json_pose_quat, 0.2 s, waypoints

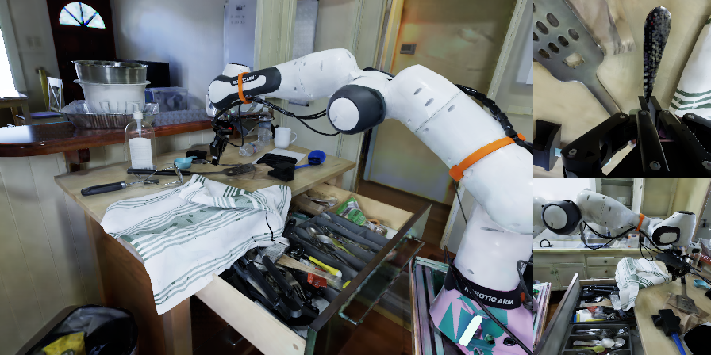R 795 -255 76, 21 4 -98, -17 98 0, 9. Camera 242 649 442, 34 -87 -37, -92 -38 6
{"arm": {"position": [0.795, -0.255, 0.076], "rotation": [0.108, -0.086, 0.990, 0.009], "gripper": 0.009}}

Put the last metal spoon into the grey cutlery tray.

{"arm": {"position": [0.748, -0.266, 0.074], "rotation": [0.111, -0.090, 0.990, 0.011], "gripper": 0.000}}
